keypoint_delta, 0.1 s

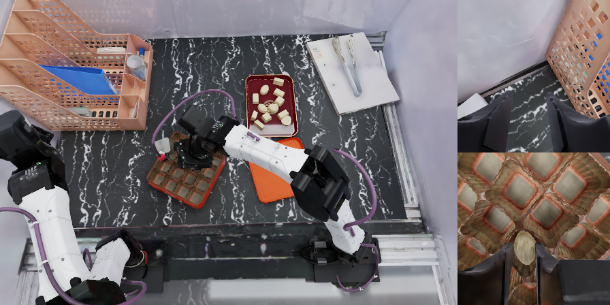R -109 832 263, -54 83 -13, -22 1 97, 24. L -498 649 262, -78 42 46, 45 -13 88, 40. Camera 894, 0 94 34, 100 1 0

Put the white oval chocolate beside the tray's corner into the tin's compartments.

R500503501497498510502499489 L500500500502499504498500496
